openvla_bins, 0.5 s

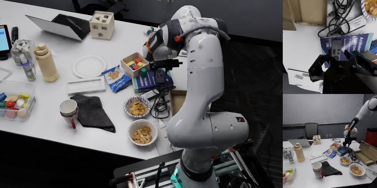R 112 -120 1531, -1 63 78, -99 7 -7, 63. Camera 1159, 1 -66 -76

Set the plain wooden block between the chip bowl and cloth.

98 93 122 126 100 95 145
